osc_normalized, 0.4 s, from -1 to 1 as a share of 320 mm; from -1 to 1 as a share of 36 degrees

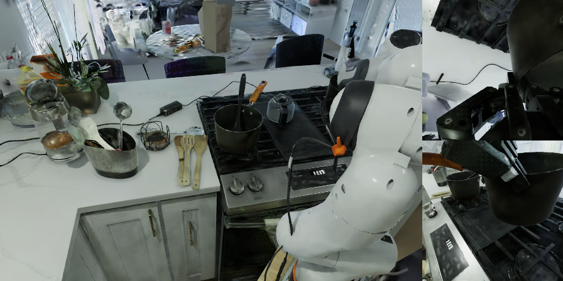R 91 -631 258, 10 -62 -78, 98 -8 19, 5. Camera 8 440 758, 49 -61 -63, -78 -62 0

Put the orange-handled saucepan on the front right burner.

[-0.040, -0.071, -0.128, 0.000, 0.000, 0.000, 1.00]
